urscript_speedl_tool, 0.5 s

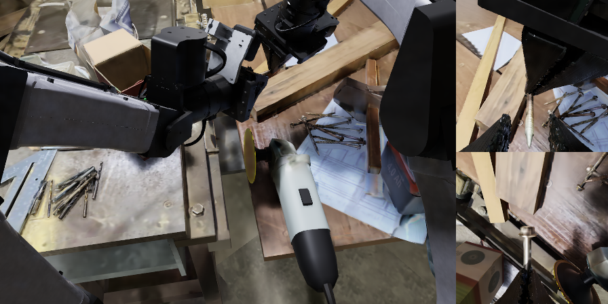R 58 406 529, -24 95 21, 64 32 -69, 4. L 22 400 493, 62 33 71, 76 -1 -65, 30. Camera 567, -4 77 64, 100 6 0

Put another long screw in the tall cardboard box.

speedl(in_tool([0.000, 0.000, 0.000, 0.00, 0.00, 0.00]), a=5) # right
rq_move(255) # right
speedl(in_tool([0.007, 0.000, 0.000, 0.00, 0.02, 0.00]), a=5) # left
rq_move(255) # left
